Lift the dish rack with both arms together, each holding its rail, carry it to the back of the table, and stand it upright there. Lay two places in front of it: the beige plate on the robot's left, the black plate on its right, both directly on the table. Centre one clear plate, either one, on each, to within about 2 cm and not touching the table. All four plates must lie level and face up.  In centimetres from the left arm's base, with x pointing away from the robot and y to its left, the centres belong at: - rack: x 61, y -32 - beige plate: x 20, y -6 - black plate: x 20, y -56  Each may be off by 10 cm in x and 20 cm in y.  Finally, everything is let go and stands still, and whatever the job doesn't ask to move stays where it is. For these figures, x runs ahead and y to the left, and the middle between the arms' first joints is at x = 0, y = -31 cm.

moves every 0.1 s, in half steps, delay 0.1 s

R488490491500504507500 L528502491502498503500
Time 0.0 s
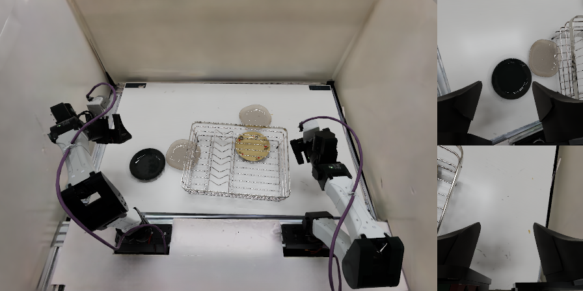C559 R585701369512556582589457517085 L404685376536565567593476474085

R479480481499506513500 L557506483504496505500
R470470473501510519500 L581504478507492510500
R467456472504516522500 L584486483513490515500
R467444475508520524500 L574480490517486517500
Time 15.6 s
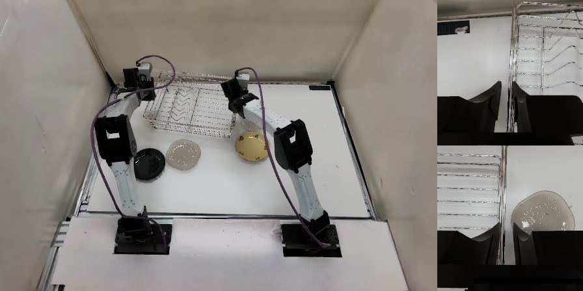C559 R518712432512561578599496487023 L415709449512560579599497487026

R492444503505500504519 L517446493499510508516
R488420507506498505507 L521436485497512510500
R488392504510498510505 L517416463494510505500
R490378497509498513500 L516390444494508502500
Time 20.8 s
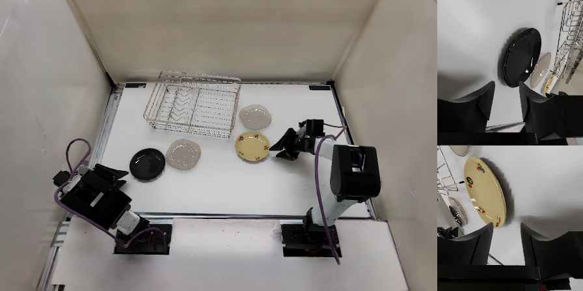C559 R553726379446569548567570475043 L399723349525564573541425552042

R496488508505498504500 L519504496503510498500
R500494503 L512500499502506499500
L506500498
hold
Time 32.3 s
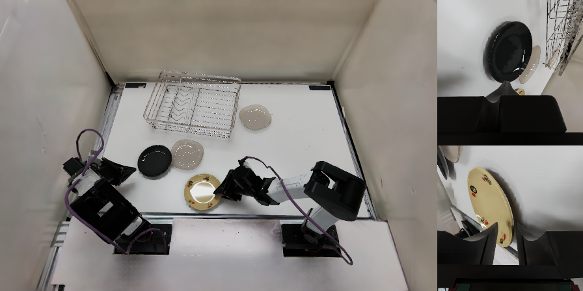C559 R494731333437568538570571488027 L409716355531562572542423549000

R563426491
R519402526506502505500
R469386563512506513500
R431400585515508517500
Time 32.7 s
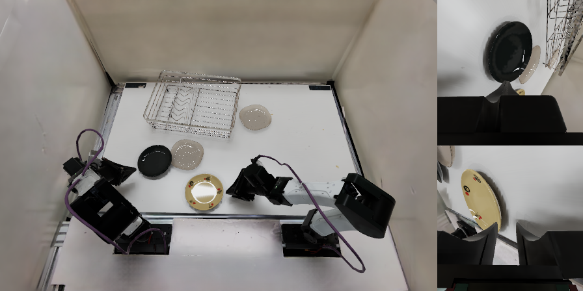C559 R505726334445573539574565484028 L409716355531562572542423549000

R415410600519510519500
R418420601520510520500
R433428577518508521500
R427428583521508525500
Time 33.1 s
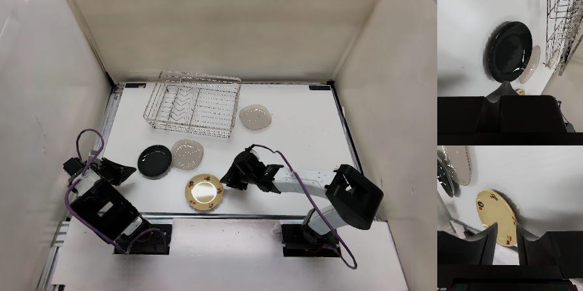C559 R498723345450575544576562481028 L409716355531562572542423549000

R423430591523510525500
R411434608525512527500
R420430591523510528500
R419432589525510531507
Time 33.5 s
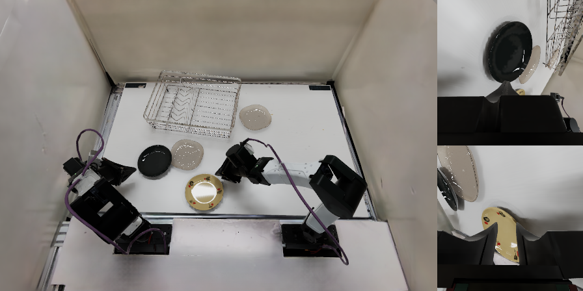C559 R493725354455576547577559478029 L409716355531562572542423549000

R418434588527508533507
R413436594528510534505
R415436590528508534500
R422428580526508535500
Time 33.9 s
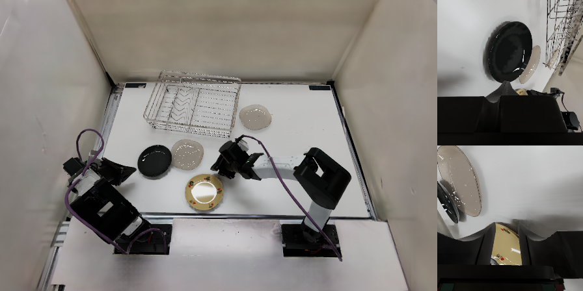C559 R490729360458576550578558477034 L409716355531562572542423549000

R427426569524506537500
R431428561524504537500
R436432555522504536500
R436434552522502536500
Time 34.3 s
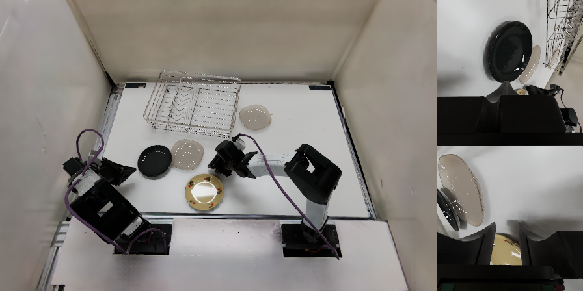C559 R487731363459574552577559477034 L409716355531562572542423549000

R438434551521502535500
R438440548519502533500
R442446546518502531500
R448446541517502530500
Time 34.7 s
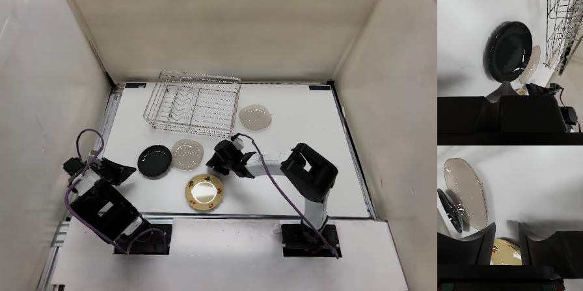C559 R485731365457572555575562478034 L409716355531562572542423549000

R453446537516502528500
R457448532515502527500
R458448531513502525500
R460448530513500525500
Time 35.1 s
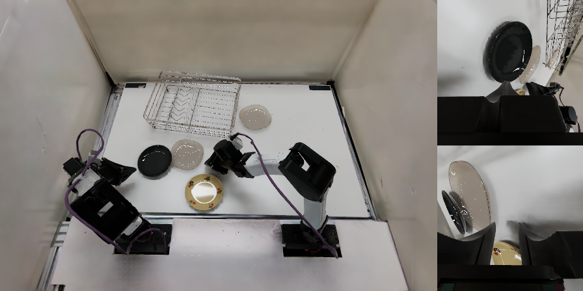C559 R484731366456570556574564479034 L409716355531562572542423549000

R460448530513500525500
R461448528512500523500
R465450526512500523500
R467450522511500522500
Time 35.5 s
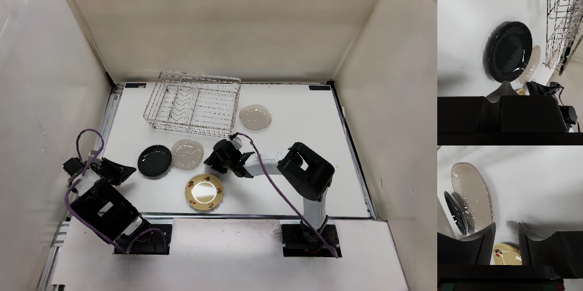C559 R483730367454569557573566479034 L409716355531562572542423549000

R473456517509500518500
R478466511508498514500
R485474506504498509500
R491484502502498506500
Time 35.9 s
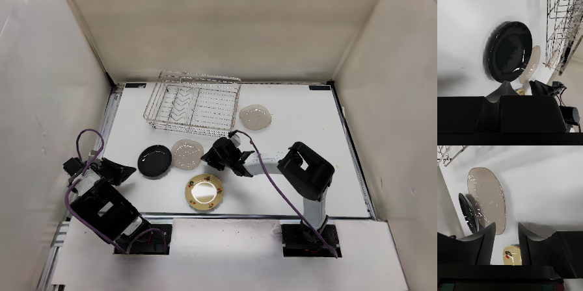C559 R479726370450563559568571481034 L409716355531562572542423549000

R497490500
R500494500
R502496499
R502496499
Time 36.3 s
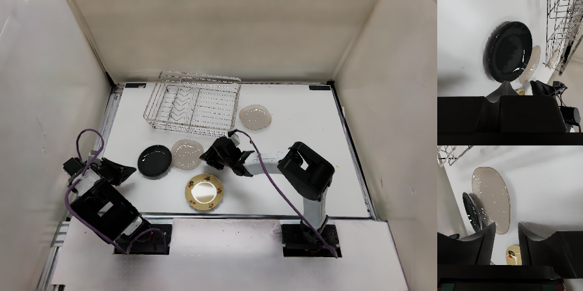C559 R479725370449562559567572482034 L409716355531562572542423549000

R502496499
R502496499
R502496499
R502496499
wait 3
